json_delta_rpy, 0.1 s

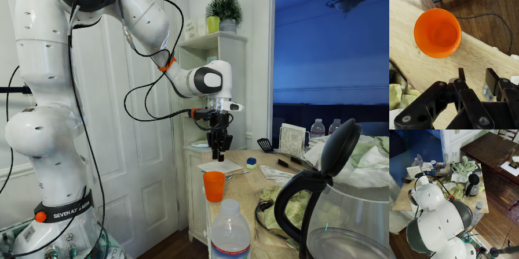R 458 -161 123, -15 -6 -99, 31 94 -10, 36. Camera -124 -618 384, 70 69 -20, 70 -72 -4

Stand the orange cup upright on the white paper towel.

{"arm": {"position": {"x": -8.7, "y": 0.8, "z": 0.8}, "rotation": {"roll": -0.5, "pitch": -0.7, "yaw": 0.0}}}
